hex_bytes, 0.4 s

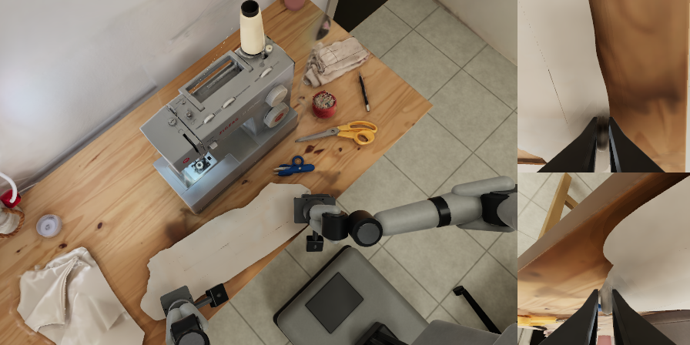R 139 927 193, 0 87 49, -100 1 -3, 11. L -195 927 -82, -23 97 2, 39 11 -91, 10. Camera 962, 0 96 28, 100 0 0

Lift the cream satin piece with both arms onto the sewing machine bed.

72584C6189A16FB6E2FFF7D87AE5977804B8874FFF
